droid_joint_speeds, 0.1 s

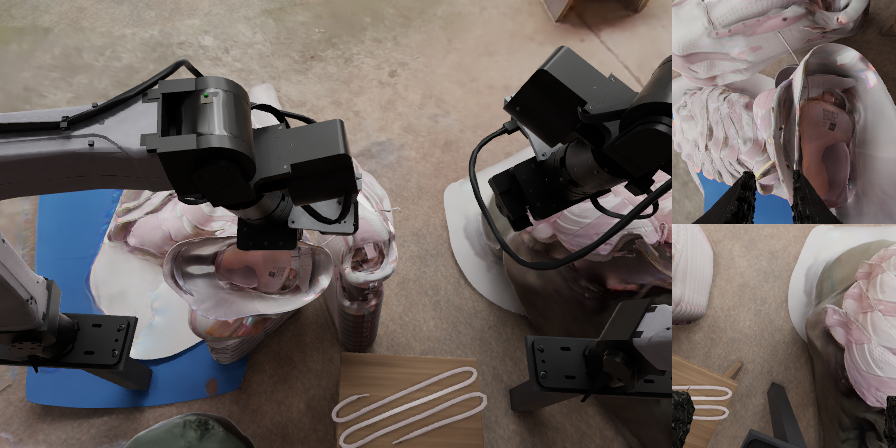R joints 53 69 73 -81 16 23, 167 -253 566, 34 0 -94, 44 -89 16, 93. L joints -78 102 100 -79 -17 11, 123 59 550, 32 -8 -94, -95 -3 -32, 21. Camera -161 -20 1085, 46 2 -89, 5 -100 0

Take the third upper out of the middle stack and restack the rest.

[0.00, 0.00, 0.00, 0.00, 0.00, 0.00, 0.00, 0.19, 0.02, 0.14, 0.03, 0.00, -0.09, 0.78]
